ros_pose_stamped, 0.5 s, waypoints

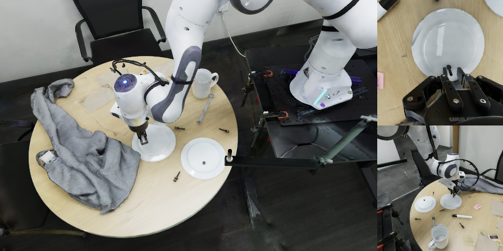R 651 20 53, 0 0 -100, -20 98 0, 29. Camera 546 524 925, -9 -53 -85, -99 16 0
pose: {position: {x: 0.6511, y: 0.0202, z: 0.0532}, orientation: {x: -0.102, y: 0.995, z: -0.002, w: 0.001}}
gripper: {position: 0.0287}

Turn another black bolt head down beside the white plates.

pose: {position: {x: 0.6332, y: 0.0148, z: 0.0907}, orientation: {x: -0.216, y: 0.976, z: -0.027, w: 0.019}}
gripper: {position: 0.0363}
